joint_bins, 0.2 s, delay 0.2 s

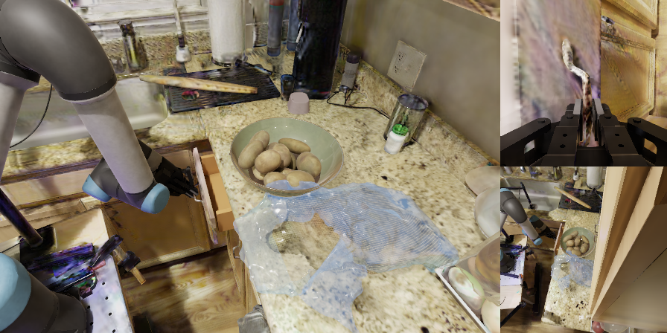R joints -146 -45 131 -195 -123 135, 406 277 -117, 54 -29 -79, -78 19 -60, 9. Camera 259 -353 606, 36 62 -70, 86 -50 0

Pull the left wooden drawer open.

131 126 132 130 130 132 0
